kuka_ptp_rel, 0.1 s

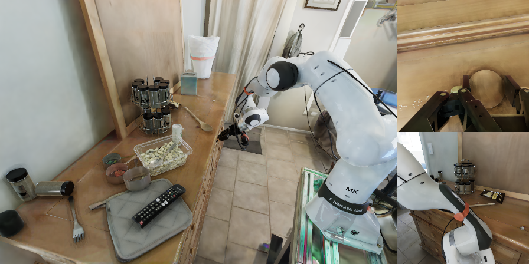R joints -35 60 -10 -93 95 129 -128, 585 -375 -190, 71 30 -63, -24 95 19, 46. Camera 234 599 505, 38 -76 -53, -88 -47 5

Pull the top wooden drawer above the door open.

PTP_REL {A1 -0.82, A2 -0.74, A3 -0.37, A4 -1.56, A5 -0.20, A6 -0.77, A7 -1.14}
GRIP(5.5)
